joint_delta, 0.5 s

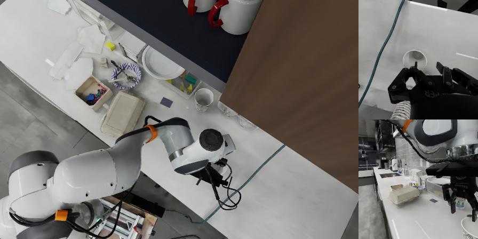R joints -5 12 -39 -119 4 134 -44, 426 -412 133, -1 -11 -99, 3 99 -11, 66. Camera 270 -346 1125, 26 11 -96, 39 -92 0

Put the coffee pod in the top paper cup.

R450681572736637388485501
